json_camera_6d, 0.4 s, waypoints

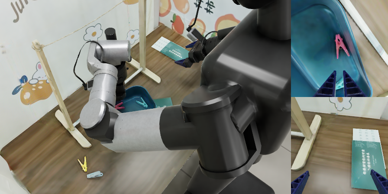R 162 -192 1105, -67 -4 74, 53 -72 45, 103. L -100 5 1008, -1 54 84, -14 -83 53, 14. Camera 929, 0 -54 -84
{"right": {"position": [0.162, -0.192, 1.105], "rotation": [-0.514, -0.693, -0.507, 0.530, -0.720, 0.448], "gripper": 0.103}, "left": {"position": [-0.100, 0.005, 1.008], "rotation": [-0.991, 0.111, -0.078, -0.135, -0.835, 0.534], "gripper": 0.014}}

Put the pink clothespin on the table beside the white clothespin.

{"right": {"position": [0.162, -0.192, 1.105], "rotation": [-0.514, -0.693, -0.507, 0.530, -0.720, 0.447], "gripper": 0.103}, "left": {"position": [-0.099, 0.037, 1.051], "rotation": [-0.993, 0.101, -0.063, -0.118, -0.832, 0.542], "gripper": 0.012}}
